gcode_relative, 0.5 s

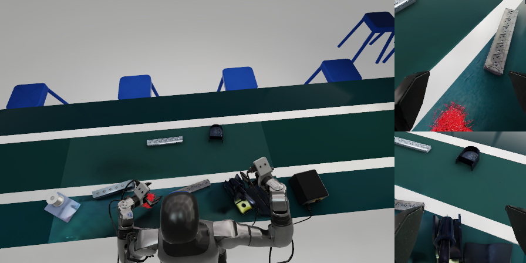R 233 -275 264, 76 32 -57, 38 -93 -2, 82. L 233 147 89, 52 -68 -51, -79 -62 2, 82. Camera -98 -43 1153, 51 -3 -86, -9 -100 -2

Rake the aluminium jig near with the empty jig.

T2 G91 G1 X3.9 Y-25.5 Z-11.5 A1.8 B1.5 C-5.6 S81.8
